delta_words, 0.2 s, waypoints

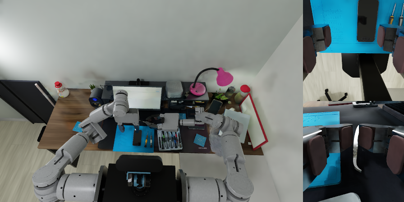R -36 1301 676, -94 29 17, 19 5 98, 16. L -152 1170 538, 0 100 0, 100 0 -6, 95. Camera 1334, 1 82 57, 100 -1 0

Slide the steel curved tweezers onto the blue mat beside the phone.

R tipaway 0 close 1 L right 0 close 5
